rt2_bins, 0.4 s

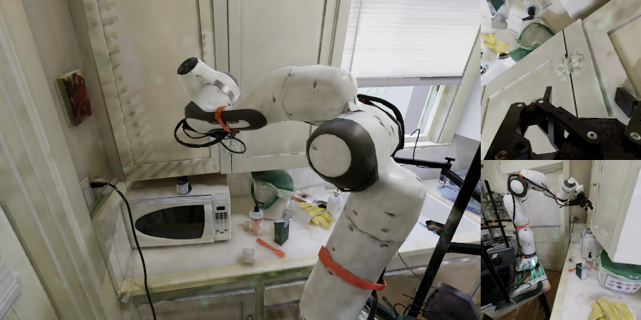R 554 -221 532, 19 -61 -77, 98 19 9, 88. Camera -63 431 824, 58 -71 -41, -77 -63 0

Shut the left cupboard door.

0 114 148 140 128 128 128 1
